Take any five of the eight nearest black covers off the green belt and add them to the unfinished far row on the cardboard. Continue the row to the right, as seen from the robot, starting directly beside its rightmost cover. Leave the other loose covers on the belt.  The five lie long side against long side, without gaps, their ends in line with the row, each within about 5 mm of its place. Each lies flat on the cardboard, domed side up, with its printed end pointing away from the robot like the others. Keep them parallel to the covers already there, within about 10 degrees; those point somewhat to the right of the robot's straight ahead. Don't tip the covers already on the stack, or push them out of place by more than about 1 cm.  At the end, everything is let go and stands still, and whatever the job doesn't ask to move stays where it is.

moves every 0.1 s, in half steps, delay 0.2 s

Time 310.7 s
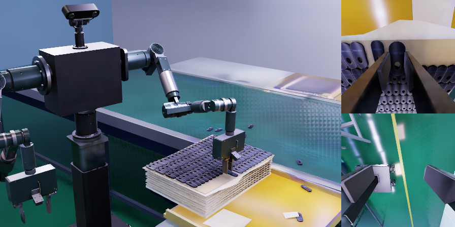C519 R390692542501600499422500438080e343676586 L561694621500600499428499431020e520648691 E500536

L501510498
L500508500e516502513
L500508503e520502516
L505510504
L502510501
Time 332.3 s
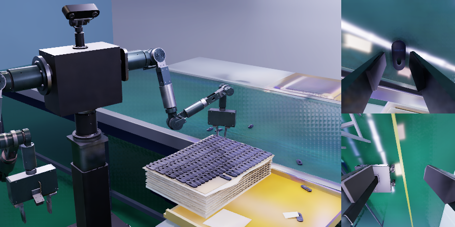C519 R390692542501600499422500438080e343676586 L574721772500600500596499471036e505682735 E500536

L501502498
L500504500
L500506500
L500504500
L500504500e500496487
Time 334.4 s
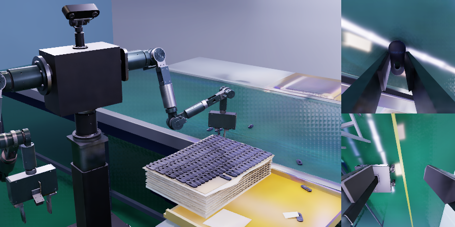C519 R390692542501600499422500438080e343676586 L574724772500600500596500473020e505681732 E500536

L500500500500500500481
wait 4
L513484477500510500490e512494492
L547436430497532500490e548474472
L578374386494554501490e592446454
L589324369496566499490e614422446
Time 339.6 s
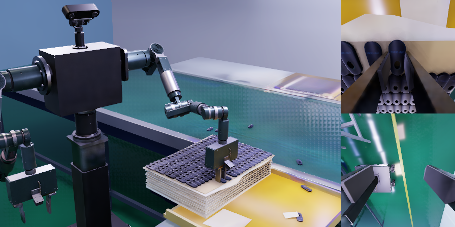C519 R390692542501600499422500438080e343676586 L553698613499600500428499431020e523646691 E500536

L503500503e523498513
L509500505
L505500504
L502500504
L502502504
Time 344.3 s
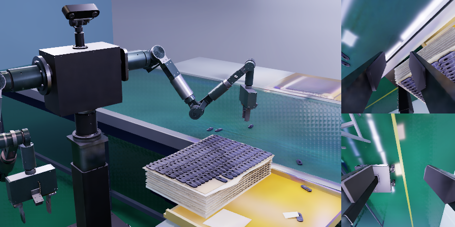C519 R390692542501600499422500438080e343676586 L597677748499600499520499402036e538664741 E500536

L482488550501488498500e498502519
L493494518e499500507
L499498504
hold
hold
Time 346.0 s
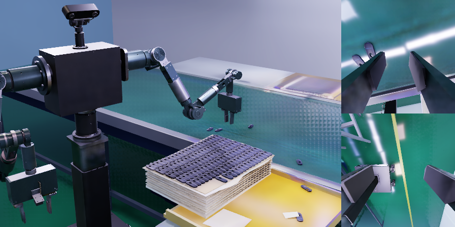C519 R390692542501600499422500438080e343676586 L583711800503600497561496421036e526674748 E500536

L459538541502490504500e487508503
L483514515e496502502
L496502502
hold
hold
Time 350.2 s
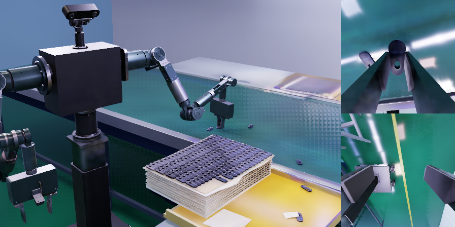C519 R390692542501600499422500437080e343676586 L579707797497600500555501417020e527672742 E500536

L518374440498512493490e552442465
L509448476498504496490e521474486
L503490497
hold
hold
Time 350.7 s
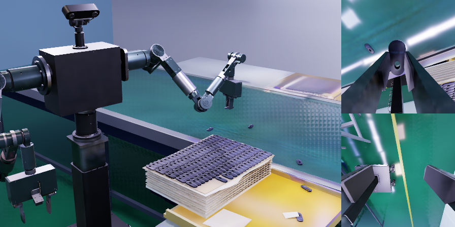C519 R389692542501600499422500438080e343676586 L584680783501600499546499411020e540659732 E500536

hold
L506500492500502500490e500500497
L521504474500508500490e496500489
L540510445502518501490e494500479
L556514412502526501490e490500468
L566518378502532501490e486498460
L565522344500540503490e484496450
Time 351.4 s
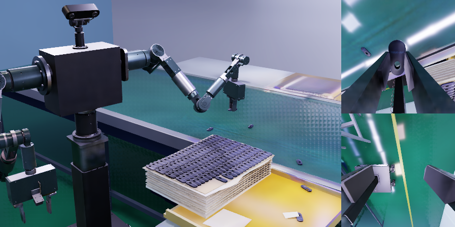C519 R390692542501600499422500438080e343676586 L592682772500600500535500406020e538659729 E500536

L561524309499546502490e480492442
L544522282499546502490e475490438
L522520259499548502490e474486434
L495518238497552500490e469482431
L462514231496550502490e465478430
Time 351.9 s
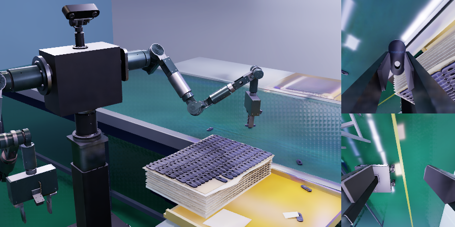C519 R390692542501600499422500438080e343676586 L605688712499600500490500401020e531656713 E500536

L431510234497550503490e463474428
L406504252498548499490e461472431
L385500268498544499490e458472435
L372498297500538500490e460468439
L367494324501534498490e460466444
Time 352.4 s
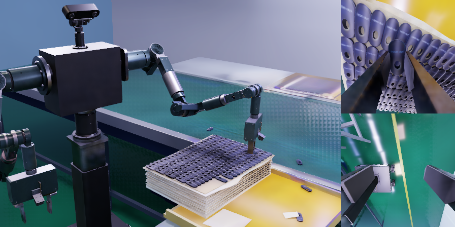C519 R390692542501600499422500438080e343676586 L586691651498600498452497412020e523651697 E500536

L374492358500530497490e461470453
L387492389501526498490e465474461
L405494417501520498490e471476469
L430496443503512497490e478484479
L460498470501506498490e487490487
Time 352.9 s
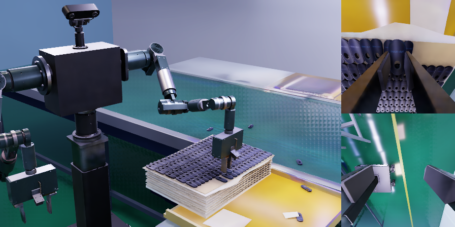C519 R390692541501600499422500438080e343676586 L552689613499600499430499429020e514643685 E500536

L486496491e495498496
L497498497
hold
hold
hold
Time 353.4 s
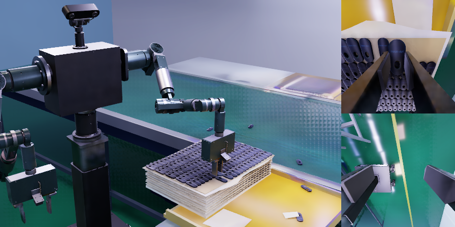C519 R390692541501600499422500438080e343676586 L548689610499600500429499430020e512642683 E500536

hold
L498510499
L498520496
L498522496
L498520499e526508516
L498518499500502500490e532508518
L506518502
L500514500
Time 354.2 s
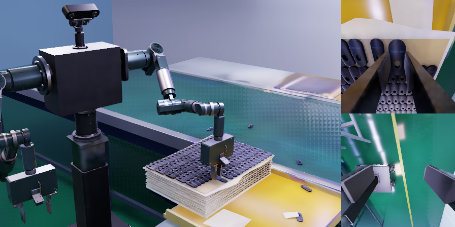C519 R390692541501600499422500438080e343676586 L549694609500600499428499430020e514643684 E500536

L498510499
L498508499e522500511
L500510500e527500514
L505510504
L502510501
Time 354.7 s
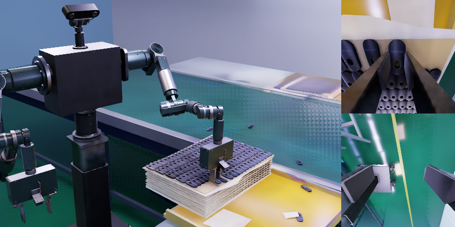C519 R390692541501600499422500438080e343676586 L548697609500600499428499431020e517643686 E500536

L500508500
L499506502e518498510
L500504503e525496513
L508502506
L506500505
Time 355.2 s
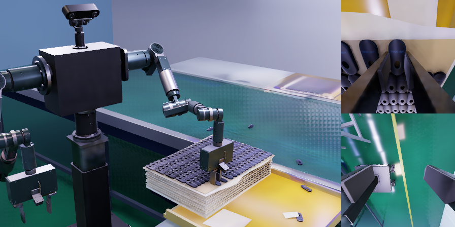C519 R390692541501600499422500438080e343676586 L548699609499600499428499431020e520644688 E500536

L503500503
L503500503
L502500504e520496511
L502500504e521496512
L508500506
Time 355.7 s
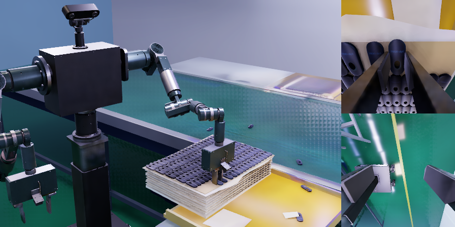C519 R390692541501600499422500438080e343676586 L548699610499600499428499431020e523644689 E500536

L505500504
L505500504
L503500503
L503502503
L502500504e518496510
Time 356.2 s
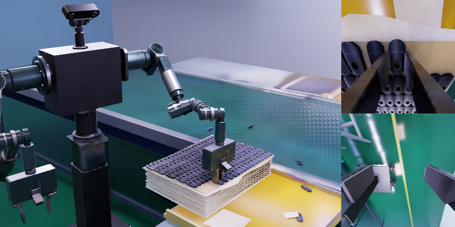C519 R390692541501600499422500438080e343676586 L550699611500600499428499430020e526643691 E500536

L502500504e520494511
L505500504
hold
hold
hold
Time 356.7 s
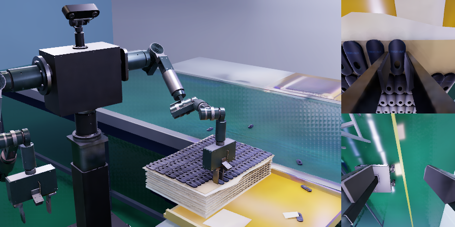C519 R390692541501600499422500438080e343676586 L550699611500600499428499431020e528643692 E500536

L500500500500500500517
L500500500500500500517
L500500500500500500508
hold
hold
hold
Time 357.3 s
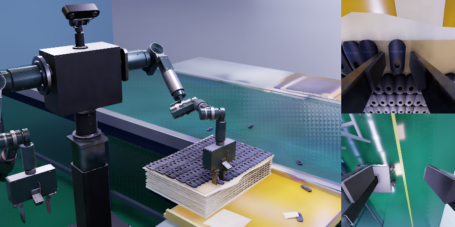C519 R390692541501600499422500438080e343676586 L550699611500600499428499431037e528643692 E500536

L500488500
L500476500
L501474498
L501486498
L501496498
hold
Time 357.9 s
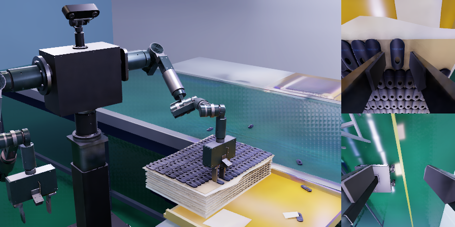C519 R390692541501600499422500438080e343676586 L550695611500600499428499431037e528642691 E500536

hold
L491500492
L483502483
L480502481
L480502481
L480502481
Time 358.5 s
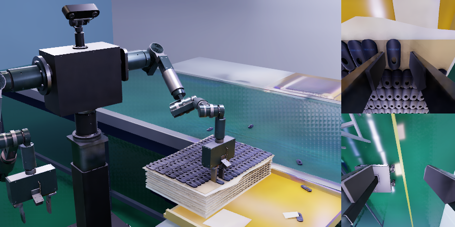C519 R390692541501600499422500438080e343676586 L548696609499600500428499430037e527640690 E500536

L483502483e502484491
L484502485e505482494
L487500487
L492500491
L495506496
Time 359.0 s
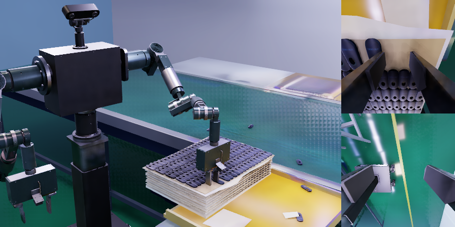C519 R390692541501600499422500438080e343676586 L543696605500600500428500430037e526638687 E500536

L500512500
L500514500
L500512500e512494504
L503506503e518492507
L509500508
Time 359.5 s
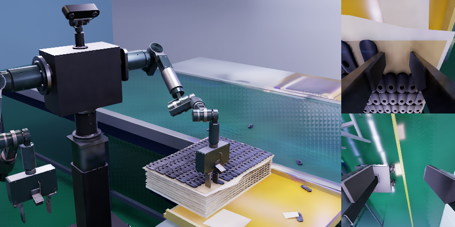C519 R390692541501600499422500438080e343676586 L542699604499600499428499431036e526637687 E500536

L506500508
L505500507
L506500505
L506500505
L505500504
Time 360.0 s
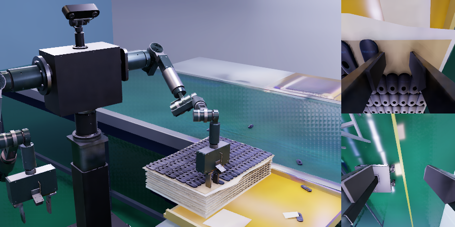C519 R390692541501600499422500438080e343676586 L544699605499600499428499431036e528637689 E500536

L503500505
L503500505e515494507
L505500504e515492507
L507498504
L505500504
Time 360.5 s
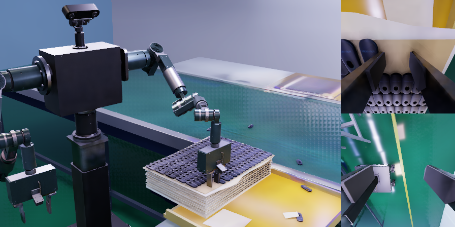C519 R390692541501600499422500438080e343676586 L545699606499600499428499431036e530637690 E500536

L503500503
L503500503
L502500504
L503500505
L503500503
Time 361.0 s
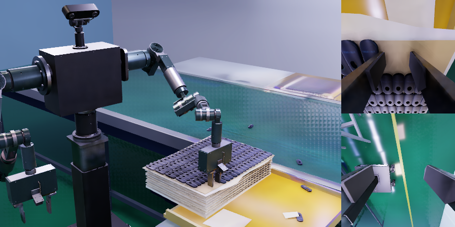C519 R390692541501600499422500438080e343676586 L546699607499600499428499431036e531637691 E500536

L503500503
hold
hold
hold
hold
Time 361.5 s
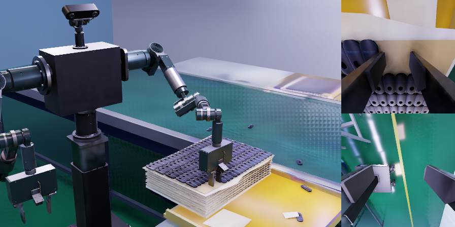C519 R390692541501600499422500438080e343676586 L546699608500600499428499430036e530635689 E500536

hold
L488442480e486474476
L457336452e461422434
L442312445e453408431
L467402471e474452466
L494480492
hold
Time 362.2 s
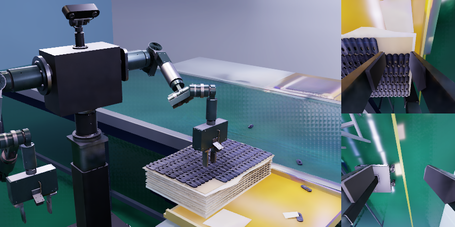C519 R390692541501600499422500438080e343676586 L538671600500600499428499431036e525625682 E500536

hold
hold
hold
hold
hold
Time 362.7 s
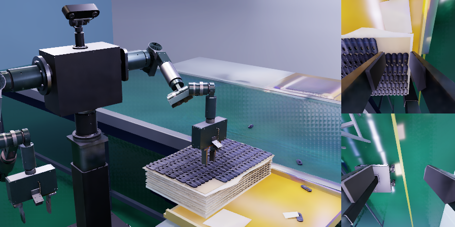C519 R390692541501600499422500438080e343676586 L538671600499600499428499431036e524624681 E500536

hold
hold
hold
hold
hold
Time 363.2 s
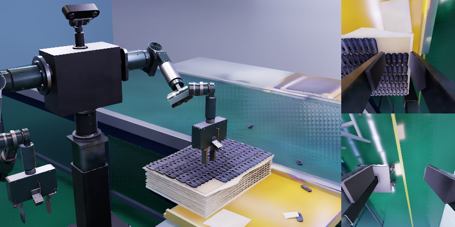C519 R390692541501600499422500438080e343676586 L538671600499600499428499431036e524624681 E500536

hold
hold
hold
hold
hold
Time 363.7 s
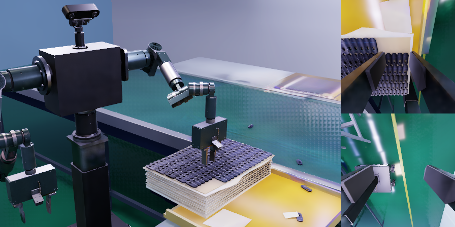C519 R390692541501600499422500438080e343676586 L538671600499600499428499431036e524624681 E500536

done
